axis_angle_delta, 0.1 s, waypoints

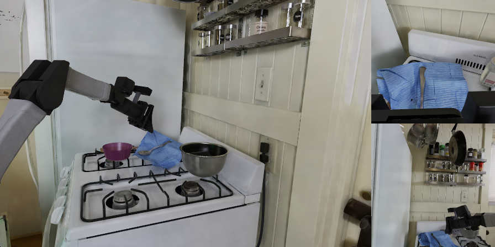R 570 275 170, 88 14 -46, 14 -99 -4, 38. Camera 83 -547 380, 63 75 -18, 77 -64 4

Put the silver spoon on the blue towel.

position: -3.5 -1.3 3.1; rotation: 0.12 0.98 0.16 3.0; gripper: 4.3
